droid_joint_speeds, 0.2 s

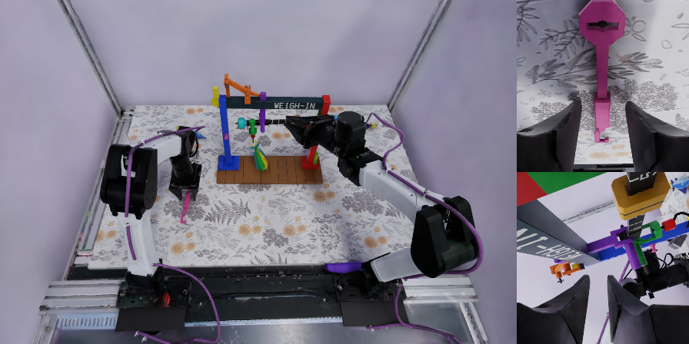R joints 19 80 54 14 -15 104, 396 -84 292, 81 56 -20, -32 12 -94, 19. L joints -10 114 76 -52 0 -7, 317 248 17, 0 0 -100, -5 -100 0, 44. Camera -199 42 899, 57 -4 -82, -3 -100 2

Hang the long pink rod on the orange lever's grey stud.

[0.00, 0.00, 0.00, 0.00, 0.00, 0.00, 0.79, 0.00, 0.00, -0.01, 0.02, 0.02, 0.03, 1.00]
